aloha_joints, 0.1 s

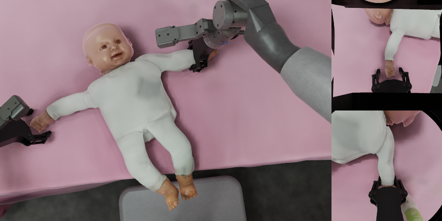R joints 67 13 -91 -41 17 20 59, 522 -65 18, 0 29 -96, 100 0 0, 43. L joints -5 65 27 -78 -29 9 -51, 400 356 20, 34 -54 -77, -83 -56 3, 71. Camera 185 51 1018, 20 -3 -98, -13 -99 0
[-0.089, 1.134, 0.470, -1.354, -0.508, 0.166, -0.891, 0.98, 1.171, 0.220, -1.586, -0.717, 0.295, 0.349, 1.037, 0.59]

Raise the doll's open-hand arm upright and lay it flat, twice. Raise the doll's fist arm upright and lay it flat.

[-0.071, 1.156, 0.457, -1.375, -0.525, 0.166, -0.888, 1.00, 1.173, 0.221, -1.587, -0.718, 0.293, 0.353, 1.037, 0.50]
